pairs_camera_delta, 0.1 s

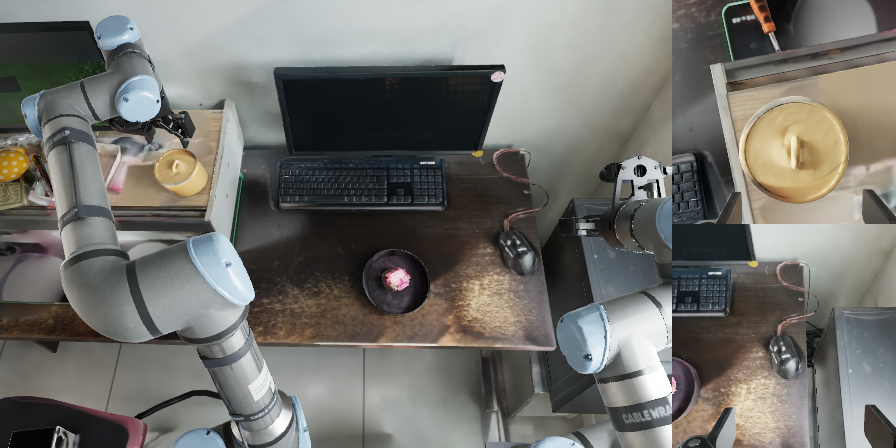R 445 3 964, 6 1 100, 100 -1 -6, 88. L -377 -182 1254, 4 51 86, -98 -16 14, 83. Camera 1292, -5 -50 -87

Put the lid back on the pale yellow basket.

L: position x=+1 y=-7 z=-5 rotation rx=+0.0 ry=-0.2 rz=-0.4 grip=+5
